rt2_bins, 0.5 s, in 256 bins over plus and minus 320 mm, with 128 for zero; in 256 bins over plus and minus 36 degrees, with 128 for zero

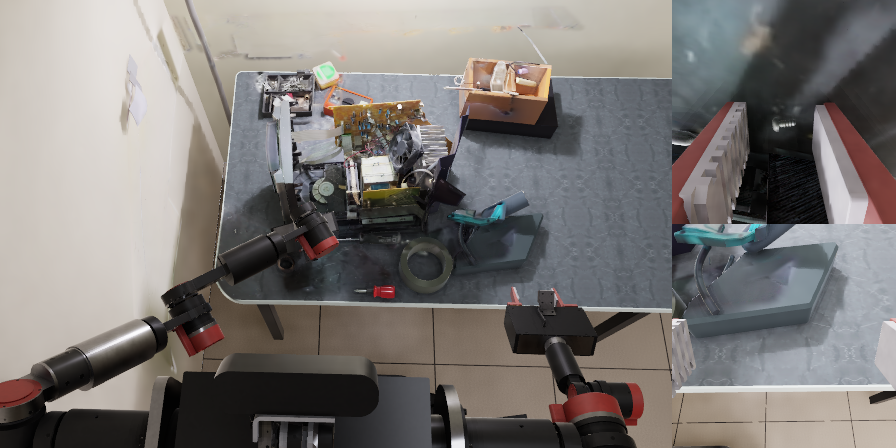R 308 -415 201, 76 -2 -65, -1 -100 2, 70. L 475 51 13, 15 4 -99, -30 95 0, 24. Camera -39 -47 1383, 38 2 -92, 2 -100 -1

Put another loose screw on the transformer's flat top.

0 128 128 128 128 128 128 0 128 128 127 129 128 128 255
